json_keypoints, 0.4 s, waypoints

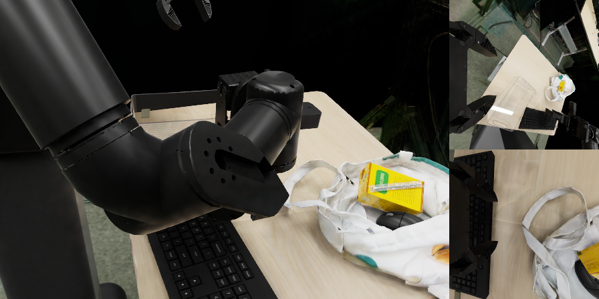R 317 -61 29, -1 2 -100, 11 -99 -3, 94. L 349 465 201, 31 -54 -79, -87 -50 0, 94. Camera 102 -702 553, 23 83 -51, 96 -27 0
{"right": {"points": [318.8, -63.6, 148.6, 310.8, -3.9, 30.0, 323.8, -117.5, 27.2]}, "left": {"points": [312.1, 529.3, 295.0, 300.2, 436.7, 200.5, 398.7, 493.4, 200.9]}}

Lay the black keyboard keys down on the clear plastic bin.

{"right": {"points": [319.6, -73.4, 146.0, 310.1, -17.0, 26.0, 320.0, -131.0, 26.2]}, "left": {"points": [311.8, 527.9, 294.2, 299.8, 435.2, 199.9, 398.2, 491.8, 200.1]}}
